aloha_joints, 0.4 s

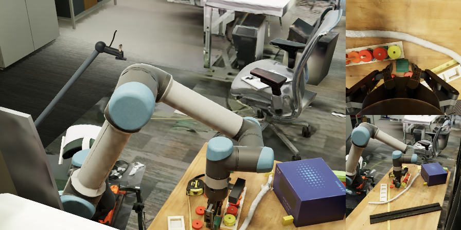R joints -347 -117 -92 119 -90 -159, 454 -33 35, 0 0 -100, -13 -99 0, 58. Camera 620 -1011 1064, -25 80 -54, 95 30 0
[-6.056, -2.042, -1.612, 2.084, -1.569, -2.780, 0.68]

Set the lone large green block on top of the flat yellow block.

[-6.056, -2.049, -1.621, 2.099, -1.569, -2.780, 0.68]
